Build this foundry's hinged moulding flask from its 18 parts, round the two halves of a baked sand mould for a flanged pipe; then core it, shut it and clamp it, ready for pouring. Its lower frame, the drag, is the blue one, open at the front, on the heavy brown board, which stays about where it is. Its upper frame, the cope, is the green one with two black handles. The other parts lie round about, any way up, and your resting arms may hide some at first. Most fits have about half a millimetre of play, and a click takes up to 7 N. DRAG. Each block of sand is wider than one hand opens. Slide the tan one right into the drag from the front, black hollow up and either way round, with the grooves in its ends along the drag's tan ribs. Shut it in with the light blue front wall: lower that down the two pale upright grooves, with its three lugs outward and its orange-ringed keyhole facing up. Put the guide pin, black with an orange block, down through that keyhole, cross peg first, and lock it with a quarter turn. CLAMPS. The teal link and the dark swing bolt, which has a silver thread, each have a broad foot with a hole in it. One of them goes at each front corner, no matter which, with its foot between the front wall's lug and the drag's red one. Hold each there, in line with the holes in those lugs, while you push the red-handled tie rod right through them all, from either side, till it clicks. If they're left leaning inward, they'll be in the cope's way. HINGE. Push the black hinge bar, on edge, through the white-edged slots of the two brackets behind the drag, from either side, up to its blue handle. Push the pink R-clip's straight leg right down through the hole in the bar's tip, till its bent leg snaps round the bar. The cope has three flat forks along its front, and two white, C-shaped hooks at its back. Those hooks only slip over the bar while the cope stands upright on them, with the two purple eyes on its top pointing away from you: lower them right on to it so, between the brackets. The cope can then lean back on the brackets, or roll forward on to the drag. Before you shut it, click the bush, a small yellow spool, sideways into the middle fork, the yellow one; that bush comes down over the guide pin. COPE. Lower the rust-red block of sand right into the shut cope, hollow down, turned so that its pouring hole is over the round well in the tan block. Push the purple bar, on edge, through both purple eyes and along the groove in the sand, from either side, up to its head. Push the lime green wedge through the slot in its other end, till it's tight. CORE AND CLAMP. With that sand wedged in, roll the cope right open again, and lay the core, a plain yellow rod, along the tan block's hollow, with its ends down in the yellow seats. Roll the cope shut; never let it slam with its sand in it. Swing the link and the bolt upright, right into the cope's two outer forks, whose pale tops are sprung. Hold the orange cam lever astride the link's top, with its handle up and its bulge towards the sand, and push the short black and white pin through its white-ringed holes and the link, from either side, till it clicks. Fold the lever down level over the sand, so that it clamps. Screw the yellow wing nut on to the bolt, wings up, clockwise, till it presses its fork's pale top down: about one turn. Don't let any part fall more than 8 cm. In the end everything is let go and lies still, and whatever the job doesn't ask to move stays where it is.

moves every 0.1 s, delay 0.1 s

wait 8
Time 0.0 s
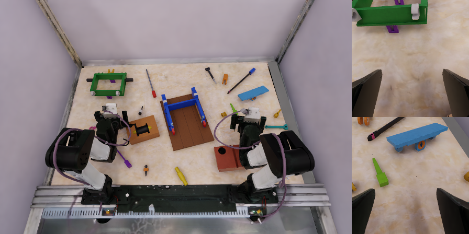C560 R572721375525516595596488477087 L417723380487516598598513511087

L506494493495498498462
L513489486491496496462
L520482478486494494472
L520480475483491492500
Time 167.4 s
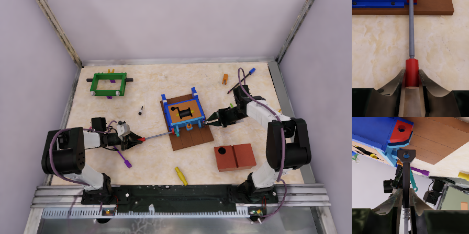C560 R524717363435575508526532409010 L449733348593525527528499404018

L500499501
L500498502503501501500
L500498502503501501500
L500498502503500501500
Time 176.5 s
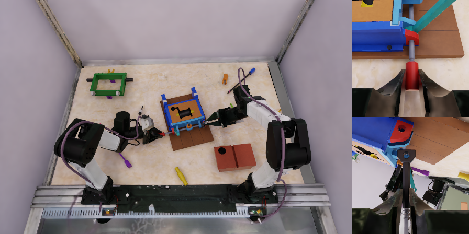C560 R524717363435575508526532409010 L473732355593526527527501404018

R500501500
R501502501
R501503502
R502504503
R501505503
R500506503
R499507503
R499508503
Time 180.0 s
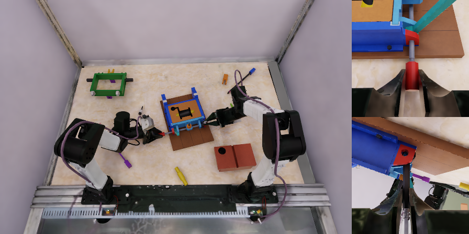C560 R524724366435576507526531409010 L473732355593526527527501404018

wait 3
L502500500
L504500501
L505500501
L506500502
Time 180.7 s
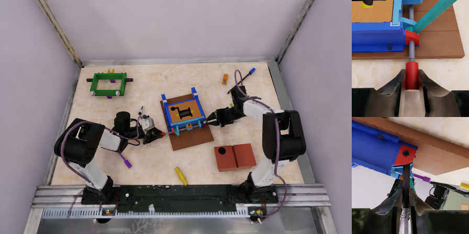C560 R524724367435576508526532409010 L473732355593526527527502404018

L507499502
L508499502
L509499503
L509499503
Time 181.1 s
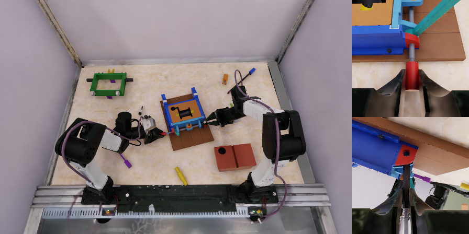C560 R524724367435576508526532409010 L475732355592526528528503404018

L508499503
L506499503
L505499502
L505499502
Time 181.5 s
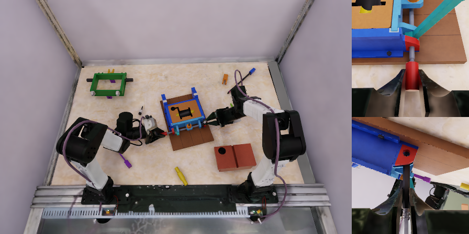C560 R524724367435576508526532409010 L475732355592526528528504404018

L504499502
L504499502
L504499502
L502499501
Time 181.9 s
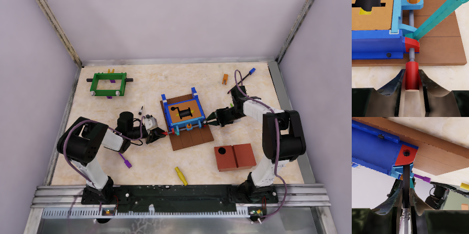C560 R524724367435576508526532409010 L476732356593526527528502404018

hold
hold
hold
hold
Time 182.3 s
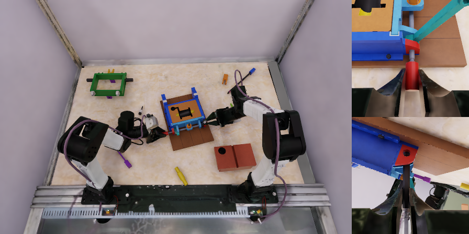C560 R524724367435576508526532409010 L477732356593526527528501404018

L502499500501501500504
L504499501
L506499501
L508499502
L509499503
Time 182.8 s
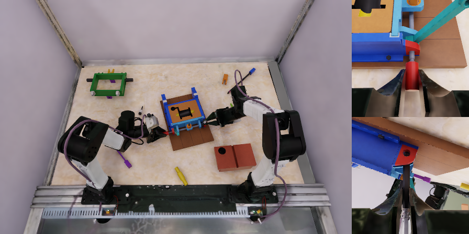C560 R524724367435576508526532409010 L477732356593526527527501404018

L509499503
L509499503
L509499502
L509499503
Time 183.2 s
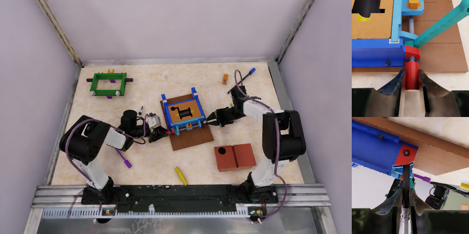C560 R524724367435576508526532409010 L480732357593527526527501404018

L510499503
L508499502
L505499502
L503499501
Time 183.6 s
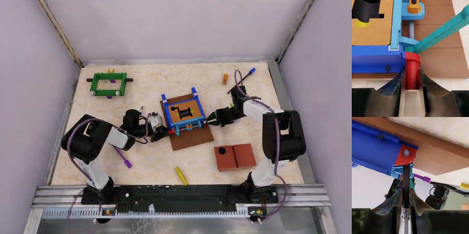C560 R524724367435576508526532409010 L482732357593527526527501404018

L503499501
L503499501
L503499501
L503499501
L503499501
L503499501
L503499501
L503499501
L503499501
L503499501
R500500500500500501523 L503499501501499499522
R500500500500500501523 L503499501501499499522
R500500500500500501521 L502499501501500499518
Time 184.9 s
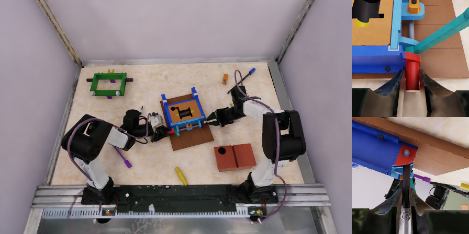C560 R524724367435576508526532409020 L482732357593527526527500404030

R499500498 L500497501
R499500497 L499498501
R499500497 L500498500
R499500497
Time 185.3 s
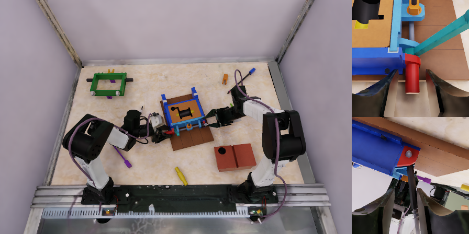C560 R524724367435576509526533409032 L483732358593527527528501404039

R501495497 L495495499
R504489496 L490492498500500499500
R508478495 L482485495
R512467494 L475477492
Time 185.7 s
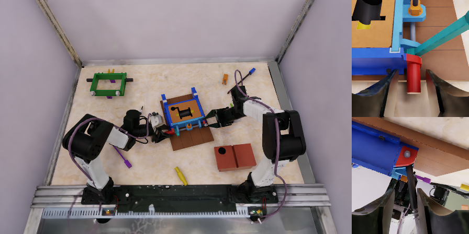C560 R524725366436576507525530408032 L481731359593526528529501404039

R509467497 L479481489
R504470500503499502500 L486493485498503501500
R500479499503498502500 L494508482496504503500
R499485499 L495515483494503503500
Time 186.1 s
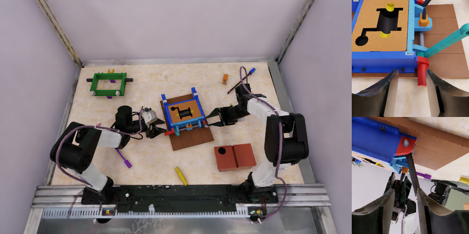C560 R527720366436576508525530408032 L477722360593522530530505405039

R499486500502499502500 L495512485495503503500
R499486501503499502500 L496510486496503502500
R499486502503499502500 L496508488497502502500
R500488503503499501500 L497503493
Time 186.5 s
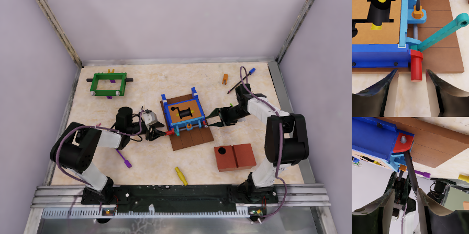C560 R527719365435576507525529408032 L477726357593525527528501404039

R500493502 L498499498
L500496501
R501502499 L500497502
R501502499 L500498502
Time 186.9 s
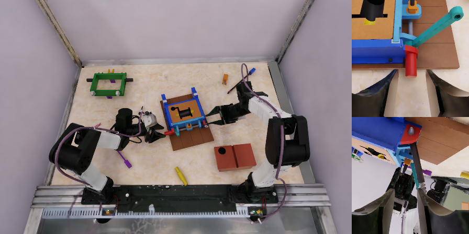C560 R527716366435575508526532409032 L476726355593526526527501404039

R501502499 L500499502
R500502499 L500499502
R500502499 L500499502
R500502500
R500502499
R500502499
R500502499
R500502500
R500502500
R507504508501500495505
R514505517503500490505
R523507529505500484500
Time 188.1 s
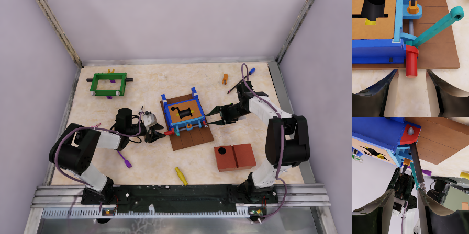C560 R527716366435576508526532409034 L476726356593526527527501404039

R531509539507500479500
R528512533505499481500
R530515531504499479500
R532516530504499478500
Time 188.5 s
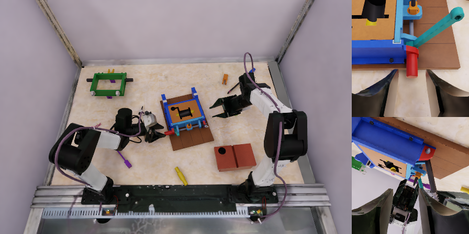C560 R533715376446583515530536412036 L476726356593526527527502404039

R529513528503499480500
R532513531505499479500
R533513533505500477500
R530513529504500480500
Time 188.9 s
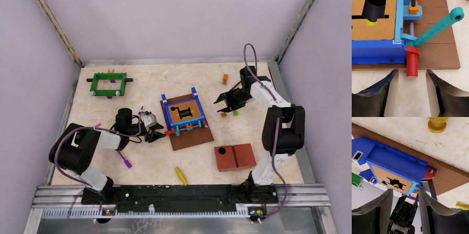C560 R540717385460590519537535414036 L476726356593526527527502404039

R532513532504500478500
R535513534505500477500
R531512530504500480500
R534512533505500478500
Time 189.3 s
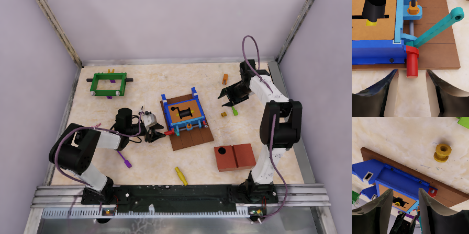C560 R546718394474594524543534416036 L476726356593526527527502404039

R536512535506500477500
R533510533505500479500
R535510535506500478500
R538510538507501476500
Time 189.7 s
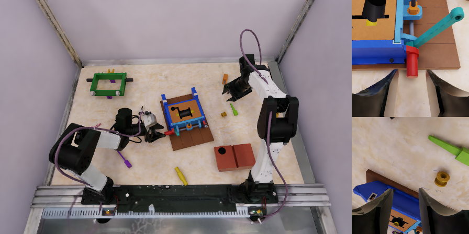C560 R554720403490595529550530419036 L476726356593526527527502404039

R534509535507501479500
R537508540508501477500
R538507543509501476500
R535505541509501478500
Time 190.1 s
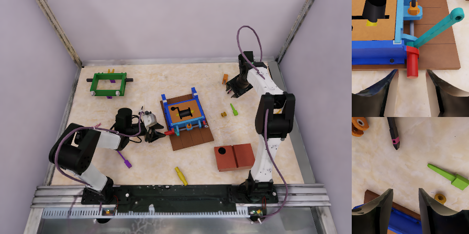C560 R560722409504594533555525420036 L476726356593526527527502404039

R537505543510501477500
R539505543510501475500
R536503541510501478500
R538503544510501476500
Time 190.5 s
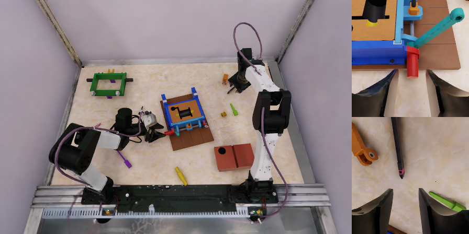C560 R566724419518590539560521423036 L476726356593526527527502404039

R540502545510502475500
R537500542510502478500
R539500543511502477500
R540500543511502475500
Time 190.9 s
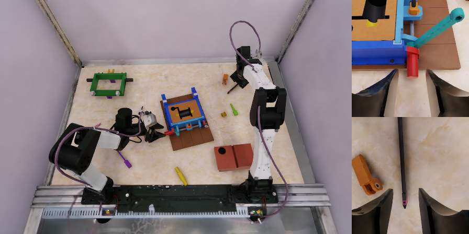C560 R573726428531584544565515425036 L476726356593526527527502404039

R537497541511503477500
R537497543512503477500
R536496540511503477500
R536494540511503478500
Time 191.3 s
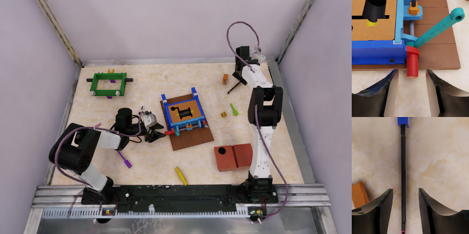C560 R580728437543575550568509428036 L476726356593526527527502404039

R530493532510504482500
R527493528509504484500
R525492524509504485500
R524491525509504486500
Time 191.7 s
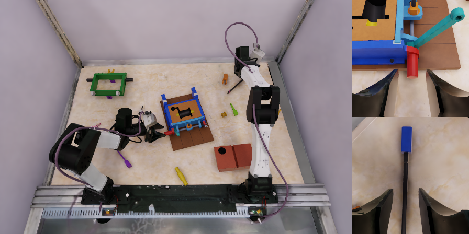C560 R585729444551567554570504429036 L476726356593526527527502404039

R523493522508504487500
R521494520508505489500
R520494518508505489500
R518493518507505490500
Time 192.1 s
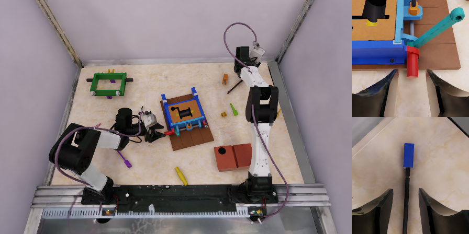C560 R588729448555561557571501430036 L476726356593526527527502404039

R518493518507505490500
R518493517507505491500
R516494512507505492500
R514494509506505494500
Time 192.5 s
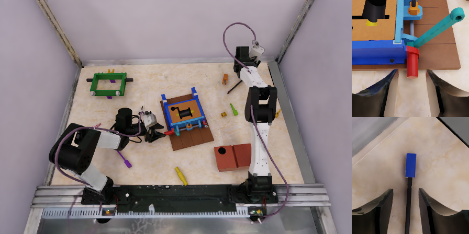C560 R590729451558557558572499430036 L476726356593526527527502404039

R513494508506505494500
R511496506505505495500
R511496506505505495500
R511497505504505495500
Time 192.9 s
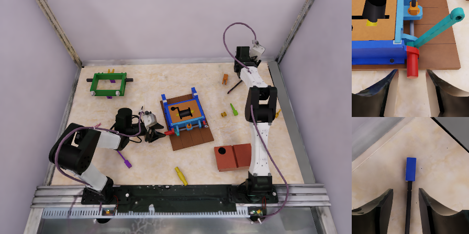C560 R591728452559555559572499430036 L476726356593526527527502404039

R510498504504505496500
R508500503502504497500
R505498502502502499500
R502496502
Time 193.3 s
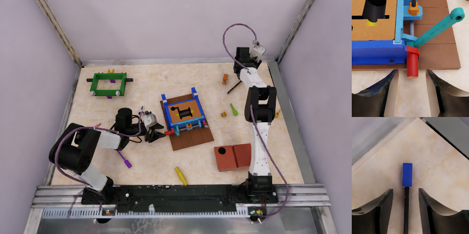C560 R593729453563552558568498427036 L476726356593526527527502404039

R500494502
R499495501
R498496500
R498496500
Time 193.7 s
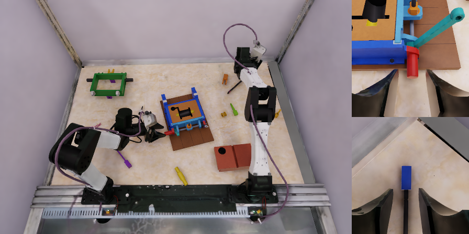C560 R594729453563551558568499427036 L476726356593526527527502404039

R498497500
R498497500
R498497500
R498497500
R498497500
R498497500
R498497500
R498497500
R499497500
R503503504501500500500
R506507507503501499500
R509510509503501499500
R511513510504501498500
R510515508502501498500
R509522506
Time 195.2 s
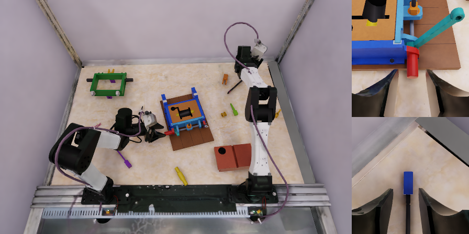C560 R595726455564548560568502426036 L476726356593526527527502404039

R508528505
R507529505
R508528505
R508527505
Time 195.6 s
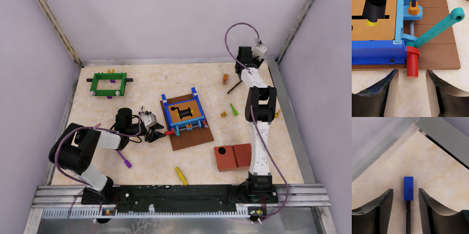C560 R597728456564547560567502426036 L476726356593526527527502404039

R508526505
R506524504
R504523502
R503522501
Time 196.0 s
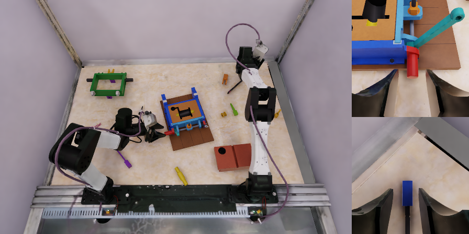C560 R598729457565547560567502426036 L476726356593526527527502404039

R502521501
R502522501
R502522501
R502520501
R502514500
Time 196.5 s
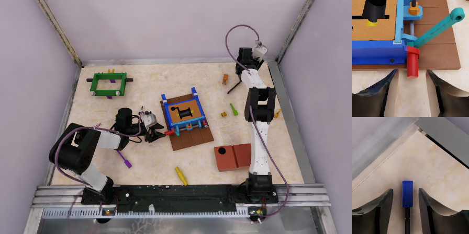C560 R598732457565547560567501426036 L476726356593526527527502404039

R502504500
R501495502
R501495501
R500495501
